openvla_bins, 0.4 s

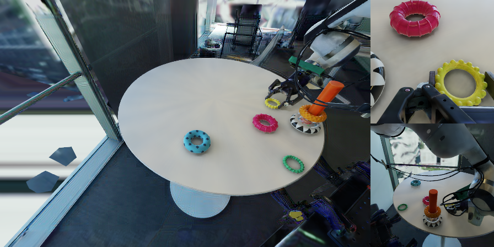R 404 -96 711, -71 69 15, -49 -64 60, 68. Camera 462, 0 -69 -72

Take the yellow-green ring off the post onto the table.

128 128 128 128 128 128 161
